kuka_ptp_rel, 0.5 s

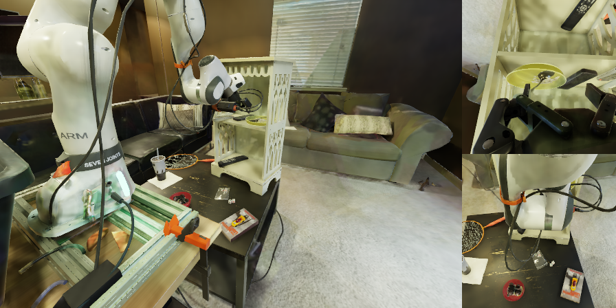R joints -2 28 -4 -133 2 209 0, 678 -73 486, 73 -10 -67, 11 99 -2, 85. Camera -204 -507 674, 79 45 -41, 49 -87 0

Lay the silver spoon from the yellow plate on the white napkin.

PTP_REL {A1 0.23, A2 0.17, A3 -0.40, A4 0.22, A5 -0.43, A6 0.14, A7 0.57}
GRIP(85.4)
